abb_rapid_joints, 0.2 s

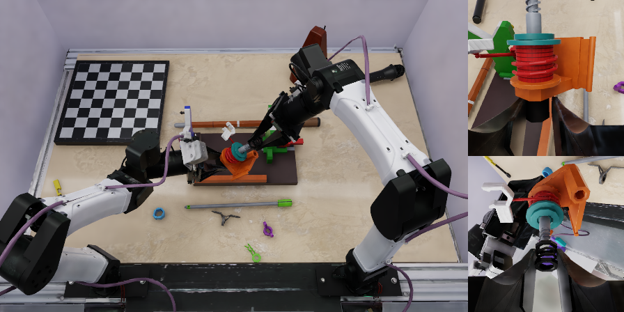R joints 23 95 94 -71 -37 59, 258 -60 242, -1 64 -77, -51 -66 -54, 21. L joints -31 77 29 37 46 18, 254 23 158, 23 -96 -14, -96 -21 -17, 25. Camera -165 -13 957, 48 1 -88, 0 -100 -1
T_ROB_R: MoveAbsJ [22.8,95.2,93.5,-70.9,-36.6,58.9], vmax, fine, tool0;
T_ROB_R: g_MoveTo 21.2;
T_ROB_L: MoveAbsJ [-30.7,77.3,29.0,36.9,45.7,18.0], vmax, fine, tool0;
T_ROB_L: g_MoveTo 24.9;

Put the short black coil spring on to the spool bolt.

T_ROB_R: MoveAbsJ [23.0,94.8,92.4,-68.8,-36.5,59.6], vmax, fine, tool0;
T_ROB_R: g_MoveTo 10.1;
T_ROB_L: g_MoveTo 13.0;
